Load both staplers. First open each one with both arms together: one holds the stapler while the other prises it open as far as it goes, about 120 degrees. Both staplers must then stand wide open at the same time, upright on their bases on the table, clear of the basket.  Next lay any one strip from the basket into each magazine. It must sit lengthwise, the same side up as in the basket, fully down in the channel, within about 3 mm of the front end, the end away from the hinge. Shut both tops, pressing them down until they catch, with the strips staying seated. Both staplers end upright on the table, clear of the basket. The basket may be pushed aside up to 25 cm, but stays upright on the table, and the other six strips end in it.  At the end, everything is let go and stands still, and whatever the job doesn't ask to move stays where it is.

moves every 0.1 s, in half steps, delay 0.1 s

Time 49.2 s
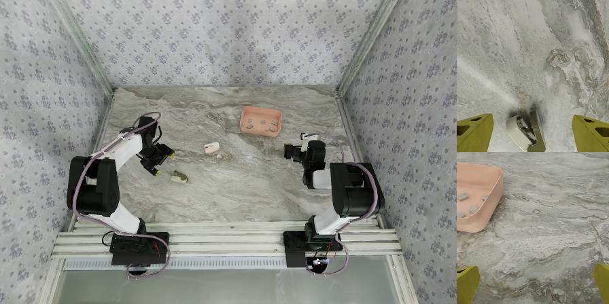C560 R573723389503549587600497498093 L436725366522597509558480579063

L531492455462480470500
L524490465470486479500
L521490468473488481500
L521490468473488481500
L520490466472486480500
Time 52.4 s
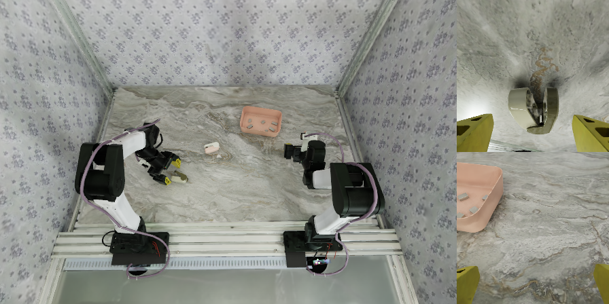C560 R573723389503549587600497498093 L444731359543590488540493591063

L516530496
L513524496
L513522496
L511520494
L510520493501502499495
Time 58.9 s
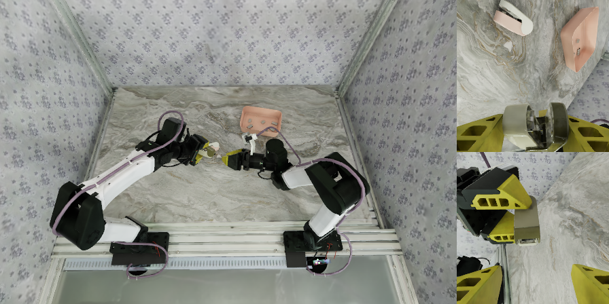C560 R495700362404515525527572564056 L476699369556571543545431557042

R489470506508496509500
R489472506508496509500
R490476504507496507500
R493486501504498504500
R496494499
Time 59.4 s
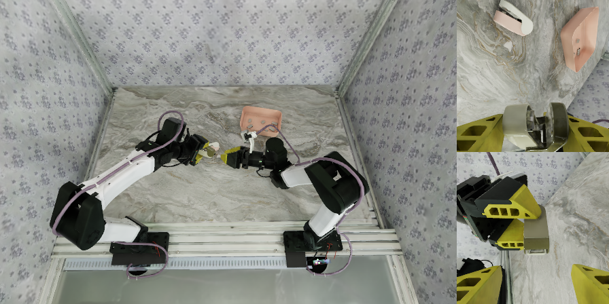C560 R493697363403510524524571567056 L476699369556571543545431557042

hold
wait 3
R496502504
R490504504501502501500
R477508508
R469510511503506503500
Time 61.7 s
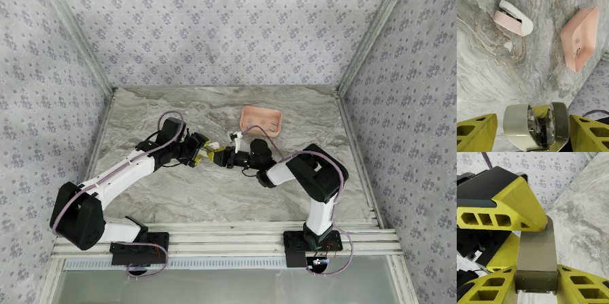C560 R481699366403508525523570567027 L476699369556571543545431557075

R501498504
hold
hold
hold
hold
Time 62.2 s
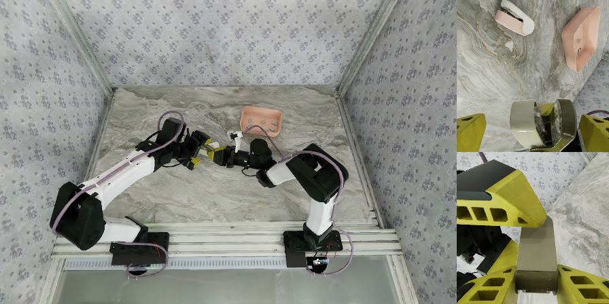C560 R481699366404508526524570567027 L476700369555572542545432557075

R504494499 L503492500504502496500
R507490496500498503490 L507486499509506492500
R514482492499496504490 L514476494520512483500
R521472487497492506490 L520464492530518473500
R527462482497488508490 L527450487540524466500
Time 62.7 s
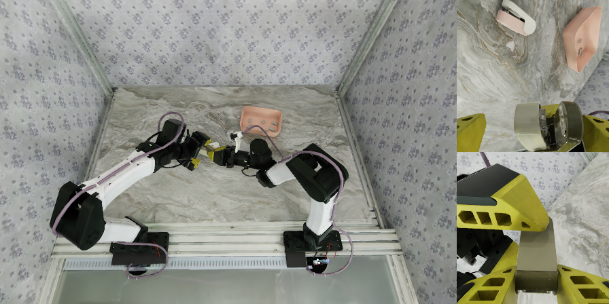C560 R481699366404507526523570568027 L476701367558570542545430555075

R533458479496486510490 L535430493550528462500
R535460476493486510490 L538428490551532464500
R537466475491488508490 L537432486551534466500
R537466475490488507490 L534434483551536469500
R538466476490488507490 L533434482552536471500
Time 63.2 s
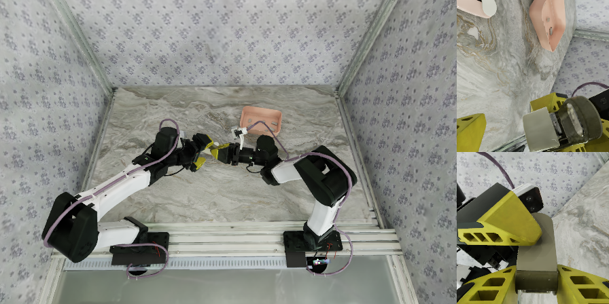C560 R485692364402502518515570570027 L482694365575547547536412532075

R538466476490488507490 L530432479555538473500
R540470478489488508490 L527436476555538476500
R540472478489488508490 L524438473555538479500
R538470476489488508490 L524440473557538481500
R536468470491486508490 L523440475558538482500
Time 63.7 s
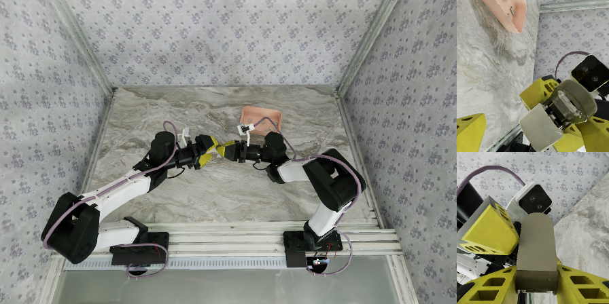C560 R491685364401498515509573568027 L487687362588527540528404503075

R533468465491484508490 L523440477561538485500
R533470462491482506490 L521442476562536486500
R533474465491482506490 L521442473564536488500
R533474465490482504490 L520444472562536489500
R533476465489482506490 L519446470562536492500
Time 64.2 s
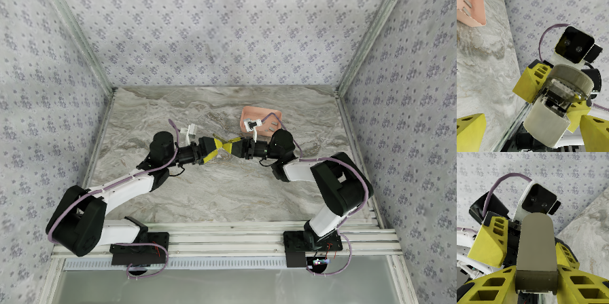C560 R495678361401493508500573568027 L491681359595512528520406473075

R533476465489484506490 L519444470564536493500
R533476465489484506490 L519438470565536495500
R528482466490486504490 L516436476559532495500
R524488468491488503490 L513442479552526493500
R519496473492490500490 L507460484540518495500
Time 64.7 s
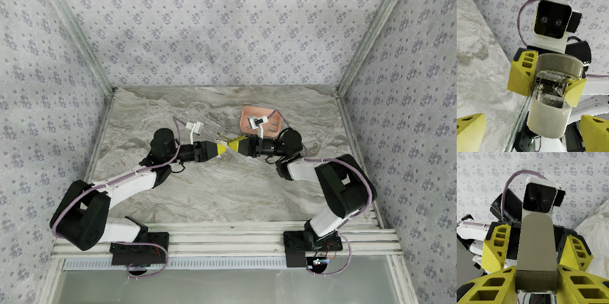C560 R499673359401488502493574567027 L494676356599507514513416448075

R514502477493492499490 L503472489527514496500
R513506482492494497490 L501474493521510496500
R511506483493496499490 L500472494520508494500
R510508484492496497490 L501474496517506494500
R511508486493496499490 L500474497516506496500
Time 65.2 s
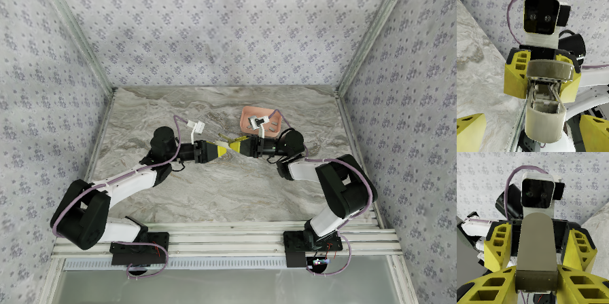C560 R500672357401488500491575566027 L495676355599506511511419443075

R509508489493498499490 L501476496514506494500
R506506492 L500480497511504494500
R501502496 L499490499506502497500
hold
hold
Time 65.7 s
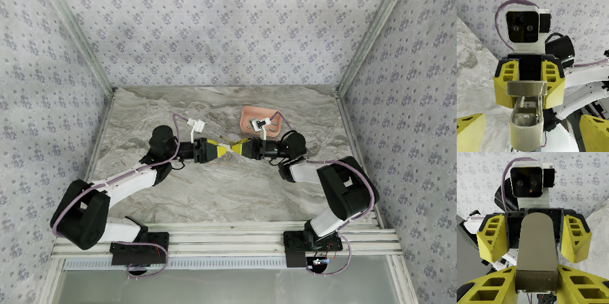C560 R501673356401489499491576564027 L495672354600503507507423437075

hold
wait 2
L499500504499498499492
L497498506499496496492
L497498508497496494484
L496500510494496491484
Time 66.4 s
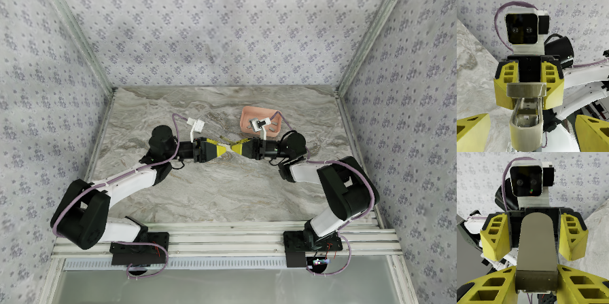C560 R501673356401489499491576564027 L495671354600501508506424436063

L496504507494496494484
L497506503493498496484
L497510497493498499484
L497514497492498500484
L497516497490498501484
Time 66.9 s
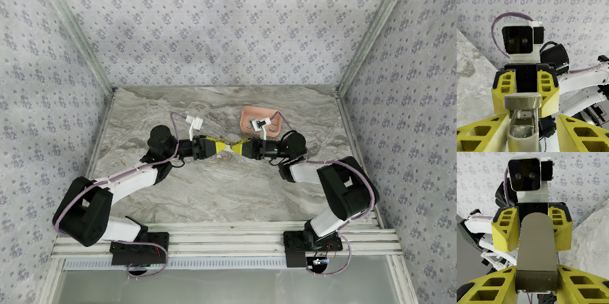C560 R501673356401489498490576564027 L495670356600498509505424435031

L497514497492498500484
R500502506 L497510494494500500484
R500502506 L497508494496500501486
R500502506 L500508494496500501492
R501502507 L500506494496502501492
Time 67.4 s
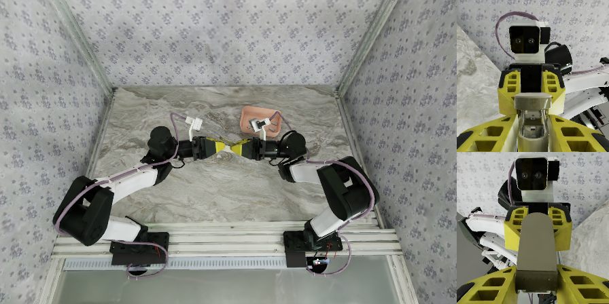C560 R500673355401489498490576564027 L495671356599499510505422437022

R501500513496506501490 L499506499494498497492
R503498517493510504490 L499506504492496494490
R501494533483522508490 L499506516485490484490
R503490545476534513490 L498504527477484477490
R503490554470542515490 L500504531472480474490
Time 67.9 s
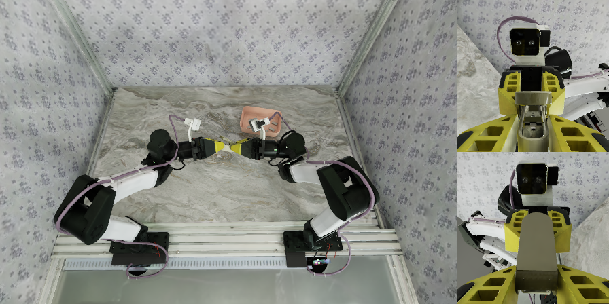C560 R500673357401488503492580559027 L494672358599494515504418442022

R503488557467544518490 L498502533469476474490
R504486558466546520490 L498496535469470474490
R507486558466548520490 L503496534468468476490
R508488557466550520490 L505496531468466479490
R510490555466550520490 L506496528465466481490
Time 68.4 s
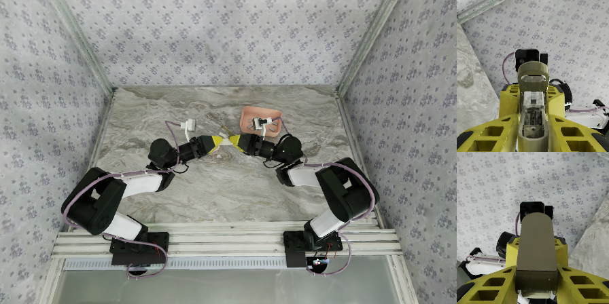C560 R500673365406483529497590543027 L493673364592485536501409459022

R511494554465550518490 L506498525465466484490
R511496548465548518490 L507498521466466488490
R510498544465548518490 L508498517465466493490
R511502540465546518490 L510500513465466496490
R511504537463546520490 L511500511465466501490
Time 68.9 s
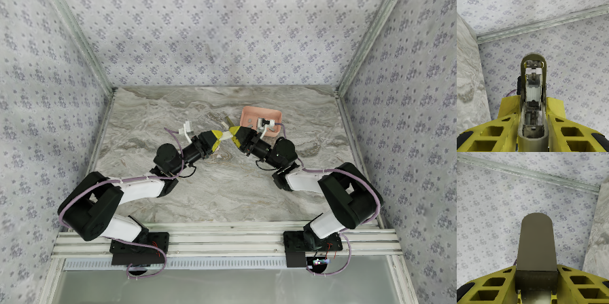C560 R500673373419484557497597523027 L492673368579488560501402479022

R513504535463546520490 L514498511466466503490
R513502535466546520490 L517494511469464508490
R513500535466546520490 L517490511470464510490
R510498533467546518490 L516488510473462513490
R507496530467544518490 L516486507476464515490
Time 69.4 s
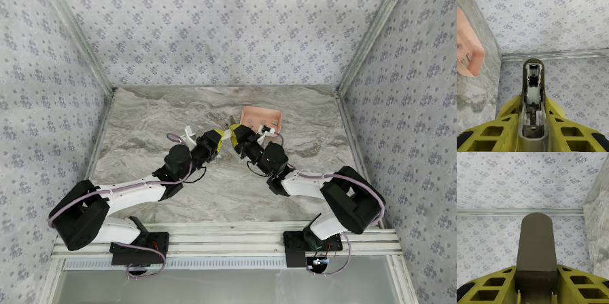C560 R501677377439493579491600501027 L494675371562506578508400501022

R504494521474536517490 L513484501480470514490
R503494517480528514490 L513486499484478513490
R501492510487516510490 L510486496491488508523
R503488509494510506490 L510484496496494504523
R499484504500504506490 L510482499499498501516
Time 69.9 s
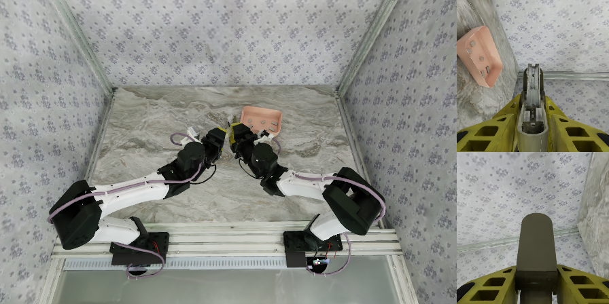C560 R502679380454503589486598490027 L496676370552518584515402511043

R492476500503500506490 L504478504
R487470499504498507490 L503474506
R487470499504496507490 L504472507
R487468496504490507490 L504472501503500497500
R489476491503484506490 L501482496499506499500
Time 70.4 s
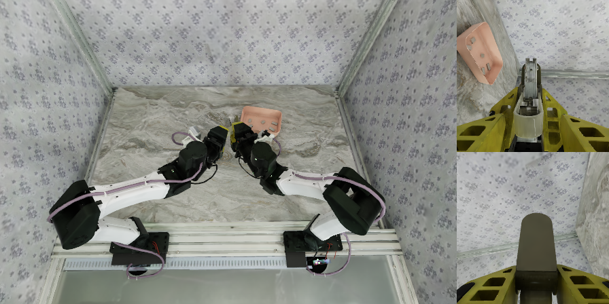C560 R502678380456502590485598490027 L496673371552517584514402512043

R485478484501472504490 L501490484494516497500
R480478477501460501490 L503484475490528493500
R479480473501452501490 L507476468489536489500
R473482467500446500490 L509478466486540486500
R468488462499442499490 L514484463485544487500
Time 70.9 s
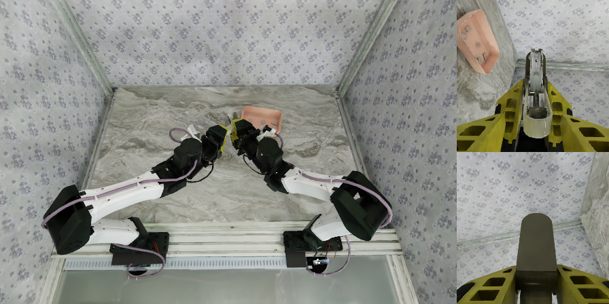C560 R502673379442500582484598488027 L496671368561519577512402515043

R465492459497438497490 L519486462485546487500
R466488457497438497490 L519482462487548484500
R468480456497438500490 L519476459487548482500
R468474453500438503490 L519470459490548479500
R469474452500438503490 L519470456493548479500
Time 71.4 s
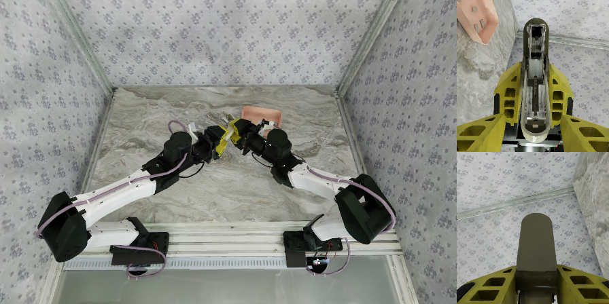C560 R499672376421503561489598481027 L497670364578520559508403522043

R473478456501446501490 L516470462494542480500
R478486460500454500490 L513470465499536482500
R480496469500466500490 L510472473500526486500
R485500476500476500490 L506476480503518489500
R487504484500484500490 L504480487506512492500
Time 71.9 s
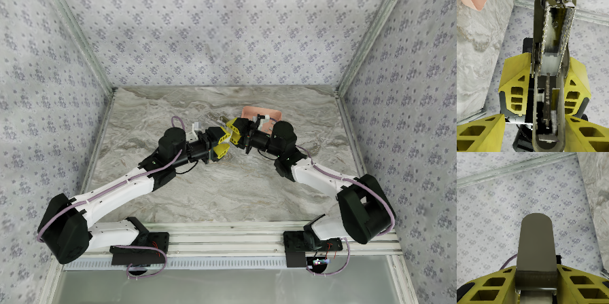C560 R496669371410502543492598479027 L499668360588517545505404526044

R492504491500488500490 L500480492506510492500
R493504493500490500490 L500480494507508493500
R494504494500492500490 L500480494507506493500
R494504497500494500490 L500484494506504494500
R497502500 L500488497504504496500
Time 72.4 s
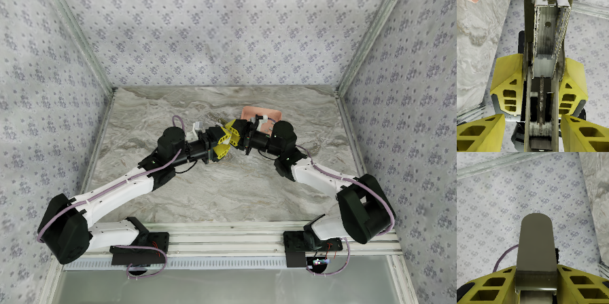C560 R496669370408502540493597479027 L499667359589515543504403525044

L499494499
hold
R500496500
R500496500 L499504499
R500496500 L499506499
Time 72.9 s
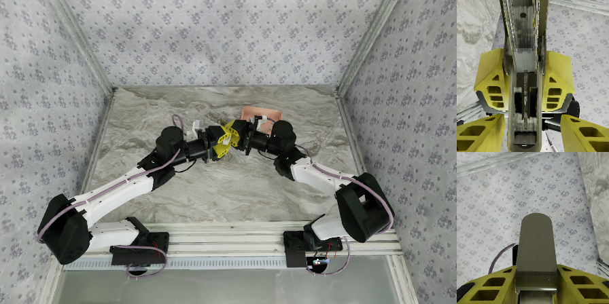C560 R495670370408503539494597478027 L500665359590512541503403523044

R501496501 L499506499
R501496501 L500508500
L500508500
L500508500
L500508500
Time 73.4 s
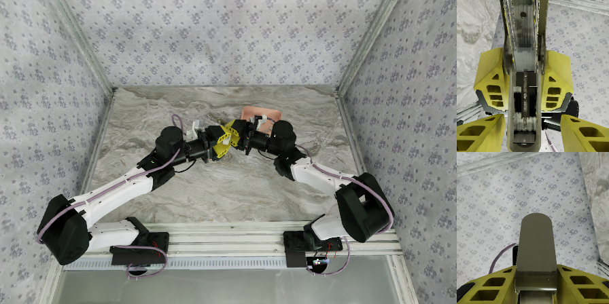C560 R495669370408502539493597479027 L499664359590512541502403523044

L500508500
L500508500
L500508500
L500506500
hold
hold
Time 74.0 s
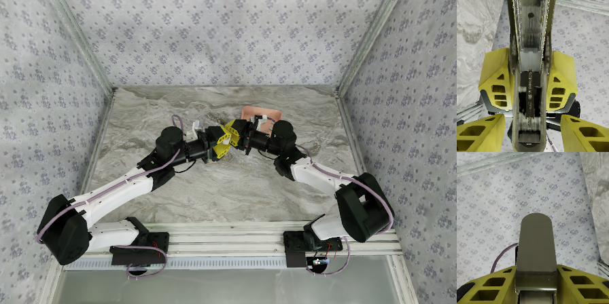C560 R496669370408502539493598479027 L499665358590512541503403523044

hold
L499504501500502503500
L499506501500504506500
L500506500500506506492
L500504500501506504492
L501500501503504503484
L503498500501504501484
L503498500501504501484
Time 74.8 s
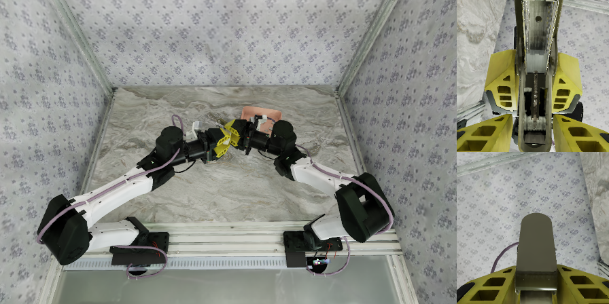C560 R495669370408502539493598479027 L499666358590514541504403524023

L503498500501504501485
L503498500501504501486
L503498500501502501492
L504500501501502501492
R500500500499500499524 L503500500501500501492
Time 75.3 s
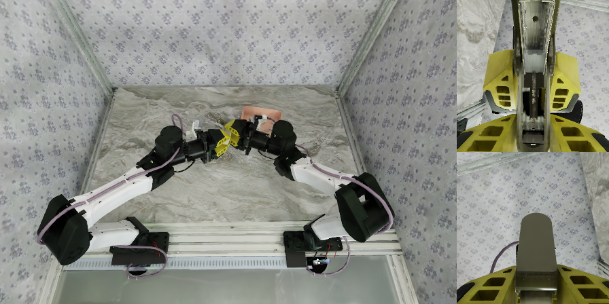C560 R496669370408502538493598479027 L499666358591514540505403523022

R499502499499500499524
R497502497499500499522
L501492501
L501488501
L501488501
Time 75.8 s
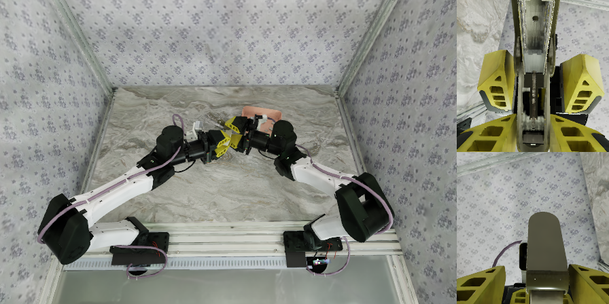C560 R496669370408502539493598479050 L499667358591516539507403524022

L501488501
R509502497 L500488503
R517502494 L499488504
R541500485 L499488504
R561500476 L500488503
R582508481499506499500 L500496503497498500490
R589518488496508496500 L499508501493498504490
R569526490493506496500 L499514501491498506490
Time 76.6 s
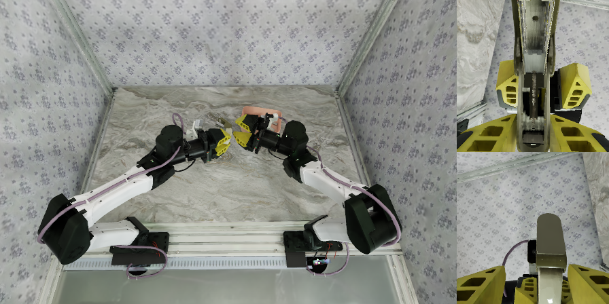C560 R508665370411499545490598483050 L499665359591514539505403522022

R562534503492508494500 L500530500483496511490
R562540514494510494500 L500546500476496518490
R558540519494512494500 L500550500473496521490
R554544517501510493500 L501566496466494528490
R545548514510504490500 L501580493460492534490
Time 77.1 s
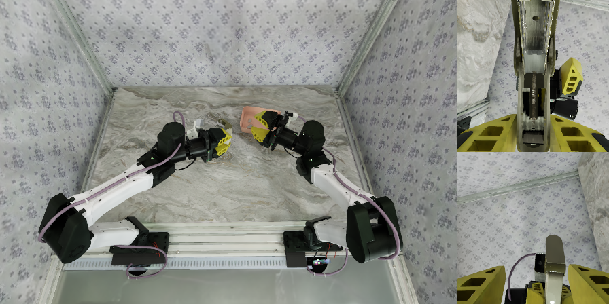C560 R521666376416500554489598483050 L500667359590521538510405528022

R535560510521498485500 L500592492452492539490
R523566506533490482500 L497602491449490542490
R510568496541482479500 L493606490449488545490
R506562489548480478500 L490608484447490546490
R507554484552478476500 L487608482447490546490
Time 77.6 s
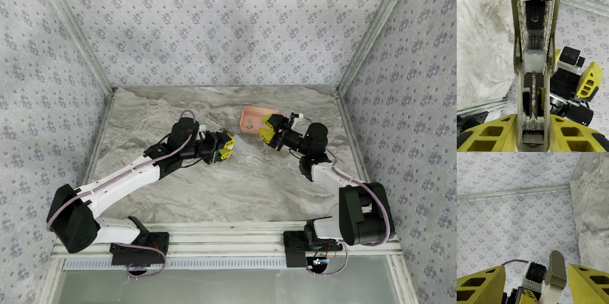C560 R526677380415501553499600496050 L503678359582546533527417550022

R506552483555478476500 L485606479447490546490
R507552482555478476500 L483606474447488546490
R506558480555478476500 L480604472446490548490
R506554477551478478500 L479602470447490549490
R506550477547480479500 L476602470447490549490
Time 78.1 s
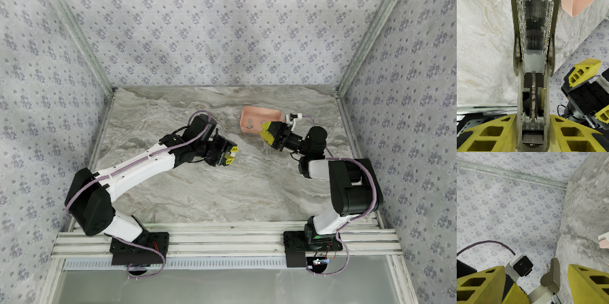C560 R528687381410499544510597524050 L505691359569569521540440569022

R503538477538484485500 L473602464446490551490
R502528479530486487500 L471602462445490552490
R502520482520490492500 L468600459445490552490
R501516484514492494500 L463598455445490552490
R501516487507496496500 L461598452447490552490
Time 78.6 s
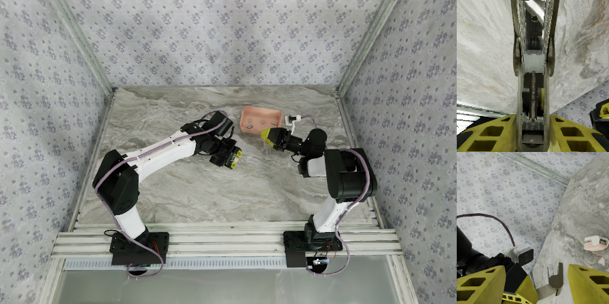C560 R528690380407498538514591540050 L507705359552585504547467582022

R501518490 L459594450450492549490
R501516490 L458574452460494539490
R501516490 L458566455467494532490
R503516492 L456558456473494530490
R503516492 L462560459476496527490
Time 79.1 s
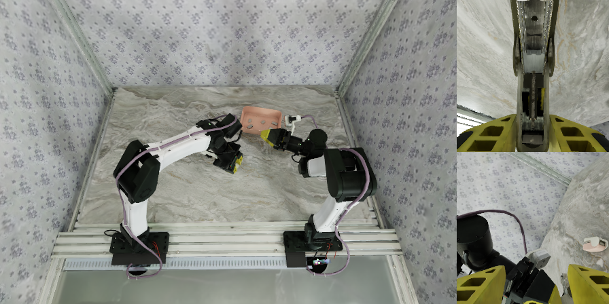C560 R529690380407498537515589543050 L507714358541591494548484586022

R501514493 L462562459476496527490
R500508494 L462558462477496525490
L462554462480496523490
L462554462481496521490
L462556462481498521490
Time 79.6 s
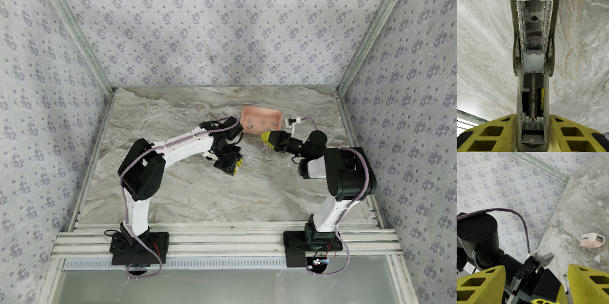C560 R529692379407499537515590542050 L506718358539592492548487587022

L461556460480498523490
L461554460480498523490
L459554459480498523490
L459550459481498521490
L459548459481498521490
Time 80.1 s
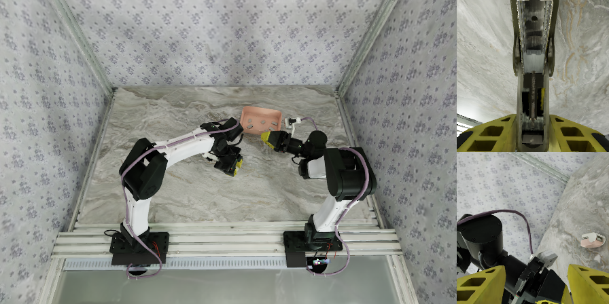C560 R529692379407499537515590542050 L507721358539592491548488587022

L459546459481498521490
L461542460481498521490
L459542459480498523490
L463538463483498520490
L469526469486498517490
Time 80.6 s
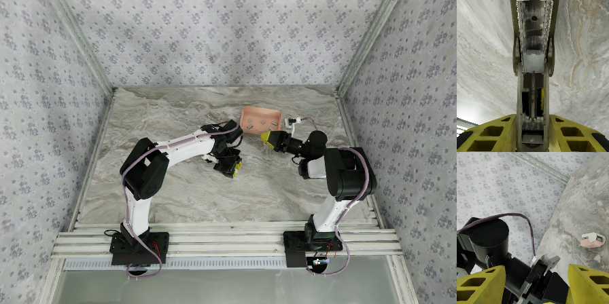C560 R529692379407499537515590542050 L505724356536593489548492587022

L476512476490498513490
L486502486494498508490
L492500491496498504490
L496500496
hold
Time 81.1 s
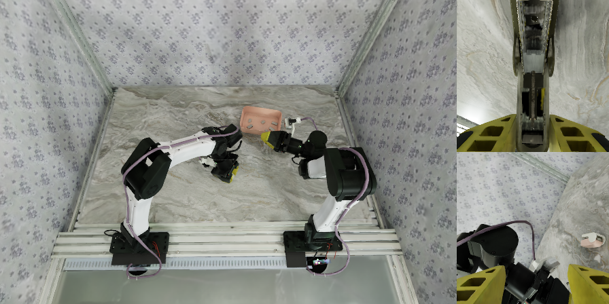C560 R529692379407499537515590542050 L502726353531594484547499588022

hold
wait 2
L500504503500500500507
L500508503
L500508503
L500508503
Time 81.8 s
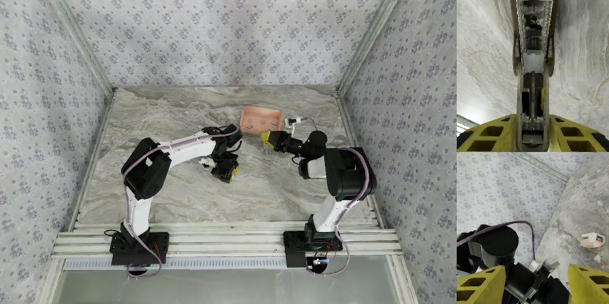C560 R529692379407499537515590542050 L502726353531594484547499588022

L501506504
L501506504
L501504504
L501502504
L504500504
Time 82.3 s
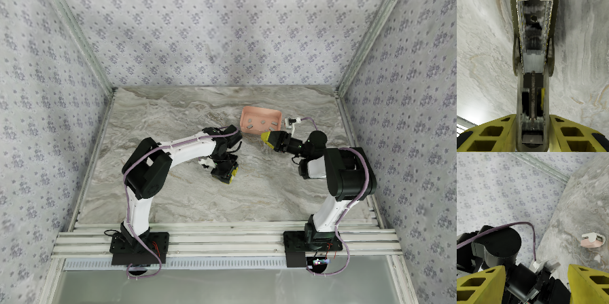C560 R529692379407499537515590542050 L501727353530594483547500588022

L504498504
L504498504
L504498504
L503500503
hold
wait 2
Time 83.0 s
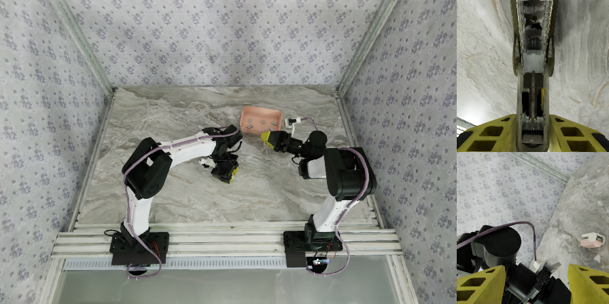C560 R529692379407499537515590542050 L502727353531594484547499588022

hold
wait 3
L500500500500500500528
L500500500500500500528
L500500500500500500517
hold
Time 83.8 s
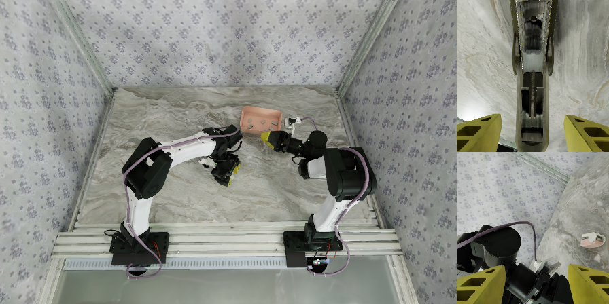C560 R529692379407499537515590542050 L502727353531594484547499588049

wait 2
L497490500
L496480501
L491450503
L487422504
L483398508504506499500
L479386513507510499500
L470402513513520499512
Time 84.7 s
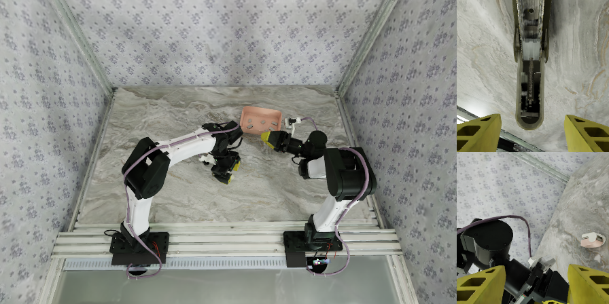C560 R529692379407499537515590541050 L502720355530594484548500588050

L469418514517528497512
L467446513521538499506
L469462517524546499500
L474466522528550497500
L476468527533552496500
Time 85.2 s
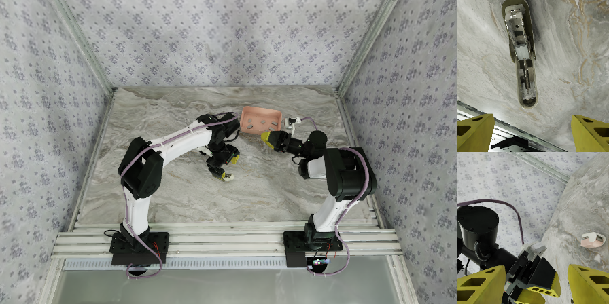C560 R529692379407499537515590541050 L498716357527595486565493576061

L476470530533552496500
L477472531534552495500
L479474532534554495500
L480476534535554493500
L481478535535554493500
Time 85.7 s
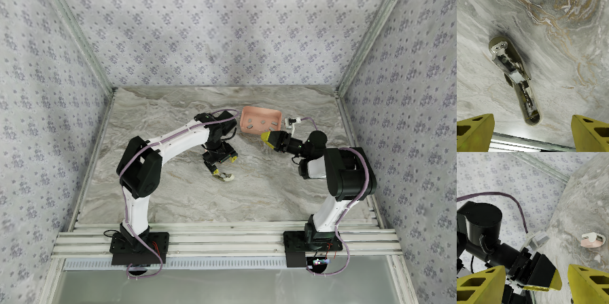C560 R529692379407499537515590541050 L494717361523597491584484552061

L481476535538554493500
L484476538538554493500
L486474540540554492500
L487474541538554490500
L486474542540554492500
